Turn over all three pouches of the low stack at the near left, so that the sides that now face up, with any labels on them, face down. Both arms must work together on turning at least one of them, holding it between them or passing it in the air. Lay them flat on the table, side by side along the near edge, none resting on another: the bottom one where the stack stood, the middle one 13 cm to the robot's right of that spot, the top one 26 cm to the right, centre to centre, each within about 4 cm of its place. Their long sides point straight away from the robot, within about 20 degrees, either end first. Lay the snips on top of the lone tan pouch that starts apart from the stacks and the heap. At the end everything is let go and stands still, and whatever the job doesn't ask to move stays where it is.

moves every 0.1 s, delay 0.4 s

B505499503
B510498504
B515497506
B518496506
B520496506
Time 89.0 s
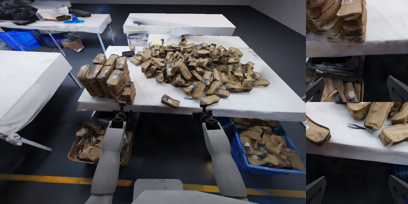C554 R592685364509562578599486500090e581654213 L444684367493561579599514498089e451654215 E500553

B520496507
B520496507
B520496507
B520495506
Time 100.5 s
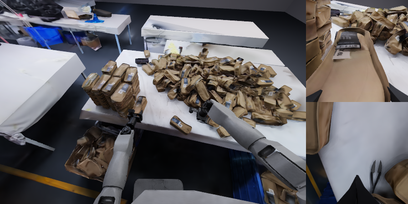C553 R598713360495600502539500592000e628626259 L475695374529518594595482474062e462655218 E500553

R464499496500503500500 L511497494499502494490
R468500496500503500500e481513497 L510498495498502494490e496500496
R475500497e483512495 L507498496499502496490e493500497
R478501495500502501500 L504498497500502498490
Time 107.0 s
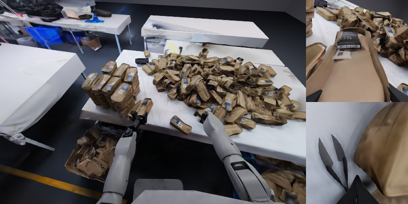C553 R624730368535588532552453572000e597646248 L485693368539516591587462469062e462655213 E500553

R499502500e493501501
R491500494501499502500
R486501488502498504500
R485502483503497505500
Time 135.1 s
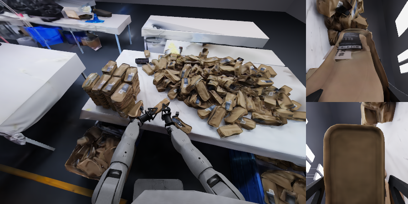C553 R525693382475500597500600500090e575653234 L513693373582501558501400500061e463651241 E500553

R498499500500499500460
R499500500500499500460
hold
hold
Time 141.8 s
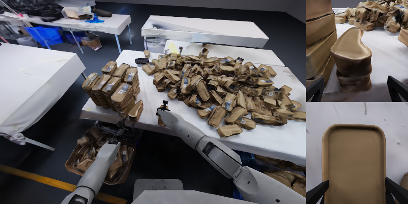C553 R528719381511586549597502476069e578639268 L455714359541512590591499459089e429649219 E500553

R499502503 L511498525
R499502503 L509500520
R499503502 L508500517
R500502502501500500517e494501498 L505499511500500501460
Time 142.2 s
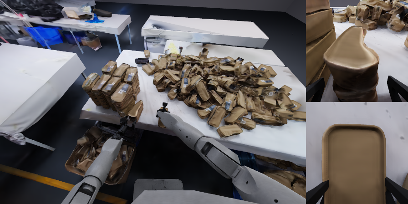C553 R528724379511587548597500477069e577639268 L458716369540513591591500459089e434650228 E500553

R500500503501500500517e495501498 L502499505500500501460
R499500501500501500515 L500499501500500500460
L499500500500500500460
L499500500500500500460
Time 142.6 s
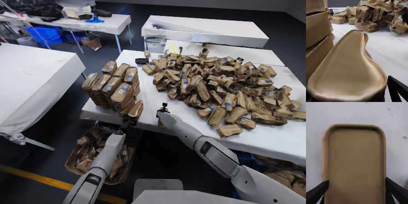C553 R528725380511587548597500477069e575639268 L461716376540513591591500459082e438649236 E500553

L499500501500500500460
hold
R499484491 L509487497503499503490
R498468482 L519475492505498507490
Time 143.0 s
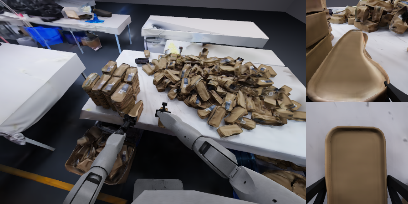C553 R528725381511587549597500477084e574639268 L462716377541513590591501459063e438649237 E500553

R501465478503497501500 L530480488507498509490
R510472477504495500500 L532497484507498510490
R518478478503496499500 L529505485506497509490
R525481479505495498500e534509470 L531502487507498508490
R525481480507493499500e536507467 L532498490508498509490
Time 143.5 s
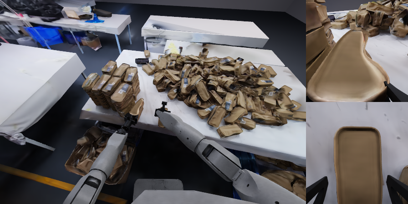C553 R526716377511586550597501477084e579641264 L466709377537510592592509462063e438650232 E500553

R525483478507492499500 L531498491508498509490
R527485477507491499500 L528497492507498508490
R529484481507493498500 L524499493506498506490
R527485484507494498500e531498473 L519500494504498505490
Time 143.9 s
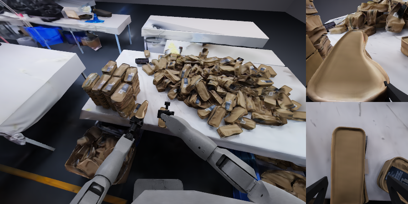C553 R532705370508582557599501484084e593644254 L477711371532507594591526467063e441652227 E500553

R520488488505495499500e520500476 L514500495503498504490
R510493486503496500500 L507501497
R506496487502496500500 L502501498
R508494492503497500500
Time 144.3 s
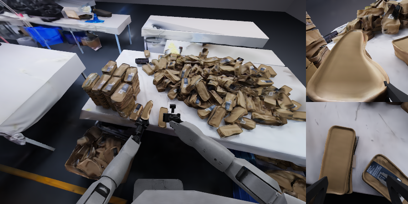C553 R541698362503576565600501495084e608643244 L488709368529501596588540473063e446653226 E500553

R509494495503498499500e507500487
R509494496502499499500e503502487
R505497494501498500500
R500498492501497501500
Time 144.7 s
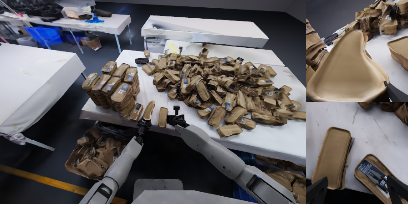C553 R545695358499573569600501500084e614643238 L491709367528500596587543474063e448653226 E500553

R504497494502498500500
R507497497e502501490
R504497499e498503493
R499500498
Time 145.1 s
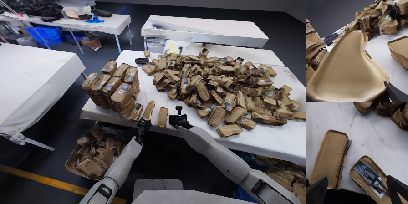C553 R548692357498571571600501503084e617643234 L491710367528500596587543474063e448653226 E500553

R495502497
R497500499
hold
hold
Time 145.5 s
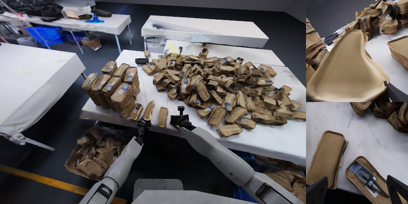C553 R552691356498569572600500503084e618642232 L491710367528500596587543475063e448653226 E500553

L500501500505500519490
L500500500506500522490
L501500500509502533490
L497498503513500546490
L496496505516501554490
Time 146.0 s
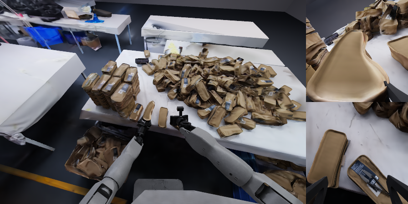C553 R550691356498569572600500503084e618643231 L490710367527500596585547476063e447653226 E500553

L494495506516500552490
L494496506516500552490
L495496505516500552490
L495496505515500553490
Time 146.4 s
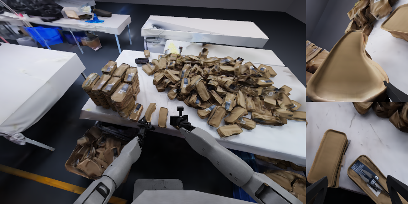C553 R550691356497569572600500503084e618643231 L492712365528501596554582483063e444652227 E500553

L494496506515500552490
L492493507517500552490
L493491509517500552490
L494491510518500554490
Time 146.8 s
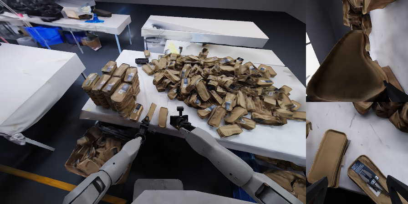C553 R550691356497569572600500503084e618643231 L492711365528501596471596508063e435649234 E500553

L496499510516498541490
L499507509516497530490
L503517507514496522490e538510510
L511522504511496516490e547511510
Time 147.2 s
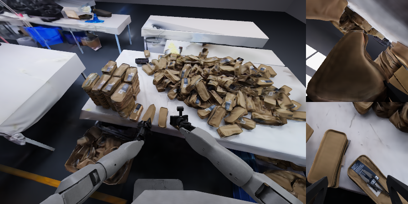C553 R550691356497569572600500503084e618643231 L492713365528503596418552523063e428644243 E500553

L514521498507497510490
L514518498505499507490
L505513500503498502490
R501503500 L499515503
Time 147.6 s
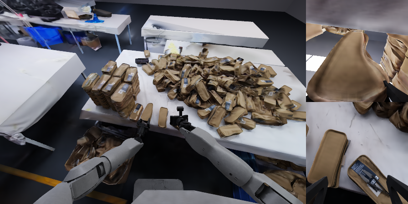C553 R550691356497569572600500503084e618643231 L489716368524494597404510525063e433644250 E500553

R501507499e502510500 L492509507502499501528e500511502
R502503500 L494504504501499500528
R501498500 L501501500501500500524
R500497500 L502501500501500500506
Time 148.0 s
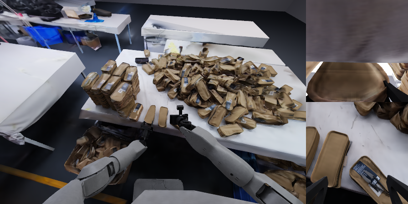C553 R546684354496569572600501505084e615640230 L492718363524491597403500524063e439643248 E500553

R500498501
hold
hold
L497500491498500500500
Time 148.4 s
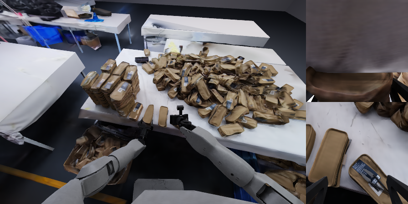C554 R546686353496569572600500505084e615641229 L488719364522491597402499522089e438644248 E500553

L494500483496500501500
L489501477494500502500
L482504477493500503500e459489497
L482502475493500500500e459487497
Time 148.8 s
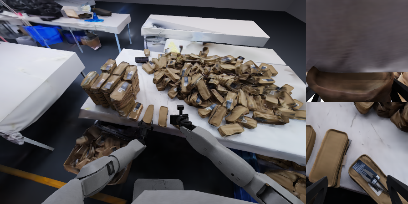C554 R546686353496569572600500505084e615641229 L489719363522491597403500522089e437644247 E500553

L484496477494500497500
L483489482495498493500
L485491478494499491500
L489500482490499472500
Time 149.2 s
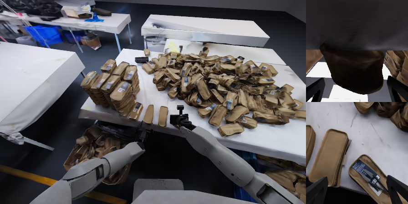C554 R546686353496569572600500505084e615641229 L488718354524499597403501524089e424641245 E500553

L493506489487498454500
L495506496485495441500
L498501498484494430500e525528447
L498500497482493419500e533531439
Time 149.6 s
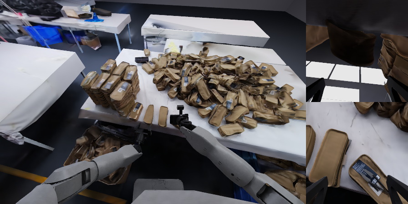C554 R546686353496569572600500505084e615641229 L484713348523504597404515523089e413637241 E500553

L496502492481491409500e536531437
L494502487480490402500e537528440
L491499487480488397500e537525444
L489495490480486395500e536521450
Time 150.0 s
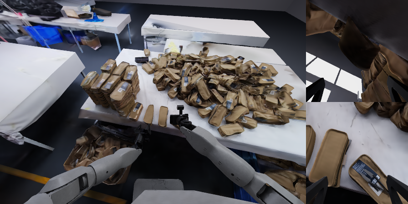C554 R546686353496569572600500505084e615641229 L483714348525507597416551518089e413639236 E500553

L487493493480485396500e534518457
L488494493481486398500e533515463
L490493494481487401500e532513468
L478495495486489421500e519509473
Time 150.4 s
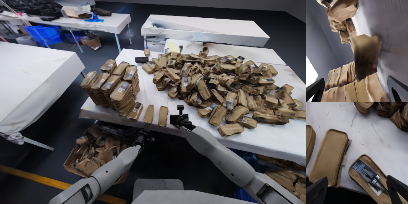C554 R546686353496569572600500505084e615641229 L485717347527512596476597495089e422646223 E500553

L468497495490492441500e507504479
L458499496493494459500e495500484
L453504497494497475500
L470505497496500489500
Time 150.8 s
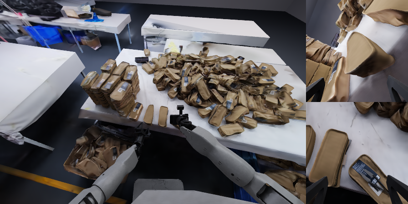C554 R546686353496569572600500505084e615641229 L483716347525510596560577477089e429649214 E500553

L473505498496500492500
L471505499496500488500
L476505498497500491500
L476506500497500492500
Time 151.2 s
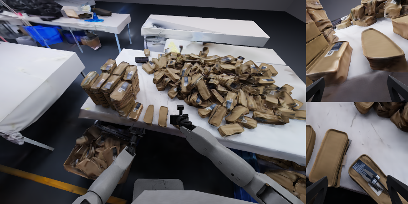C554 R546686353496569572600500505084e615641229 L469715347522507597591534477089e429649209 E500553

L478506502496500491500
L480505503497500492500
L486504502498500495500
L492505505499500496500
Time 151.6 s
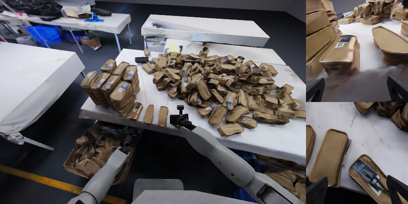C554 R546686353496569572600500505084e615641229 L460716347524509597595520475089e425648209 E500553

L498505508499500496500
L499503510499500496500
L501502510500500496500
L501503508500500497500
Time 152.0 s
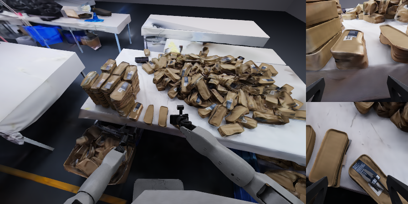C554 R546686353496569572600500505084e615641229 L453718348524511596596509475089e423647209 E500553

L500504508499499497500
L501503507499500497500
L501502505
L500502502
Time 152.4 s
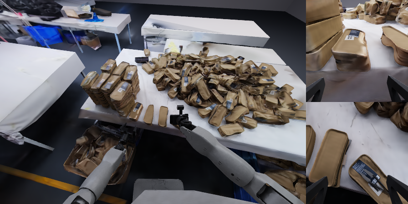C554 R546686353496569572600500505084e615641229 L453719350525511596597504474089e424648212 E500553

L500502500
L500503499
L500502499
L500502500
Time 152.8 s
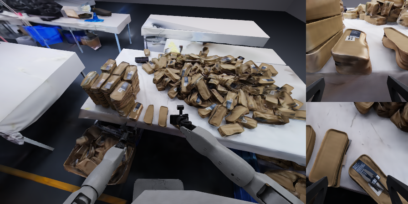C554 R546686353496569572600500505084e615641229 L453719353525511596597501475089e426648215 E500553

L500502500
L500502500
L500502500
L500502500
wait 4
L501505512
L502508524501500499500
L505504533
L509499536
L511498531
L509500526
L507501521
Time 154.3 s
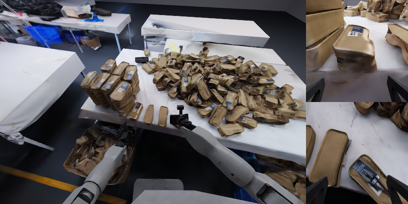C554 R546686353496569572600500505084e615641229 L452723357524512596597500475089e429648220 E500553

L506502518
L504502511500500500460
L503501505500500500460
L501501501500500500460
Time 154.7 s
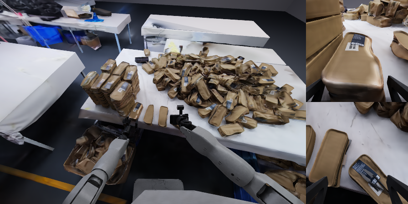C554 R546686353496569572600500505084e615641229 L455721369525510596597500475089e435648231 E500553

L500501500500500500460
L500501500500500500460
L500502500500500500460
L502488498502500504490
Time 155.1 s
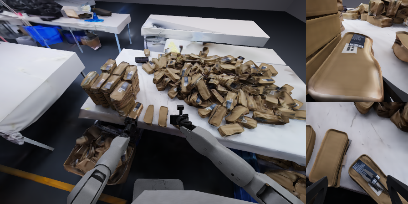C554 R546686353496569572600500505084e615641229 L456722372524510596597500475066e437648235 E500553

L505473496504501507490
L506473494508502512490
L501487492509502516490
L502494492508502517490
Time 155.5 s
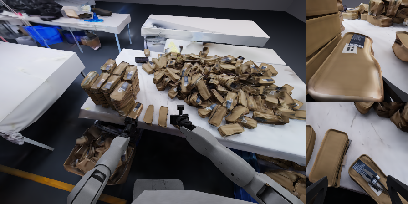C554 R546686353496569572600500505084e615641229 L457721373524511596597500476066e437648235 E500553

L504492494509502516490e496502494
L504490497509501514490e498502496
L504492497507501512490
L503495499504501507490
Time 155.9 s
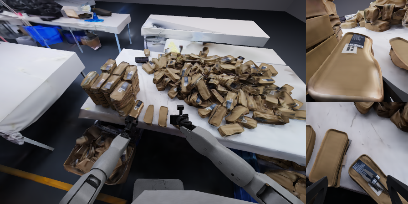C554 R546686353496569572600500505084e615641229 L459713371525505597594521475066e432648230 E500553

L501498500
L497500501
L497501500
L497501500
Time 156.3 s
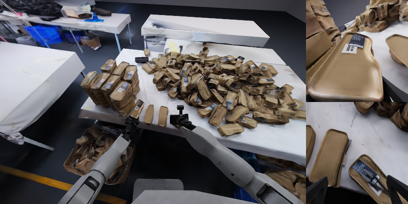C554 R546686353496569572600500505084e615641229 L461710369526501596588541476066e430648229 E500553

L498501500
hold
hold
hold
hold
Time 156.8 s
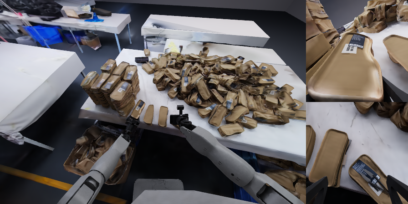C554 R546686353496569572600500505084e615641229 L462710369527500596587542475066e430647229 E500553

L500502500504500516490
L500501500506500522490
L500502500508501531490
L499500502507500524490
L499498504510501532490
L498500503513500545490
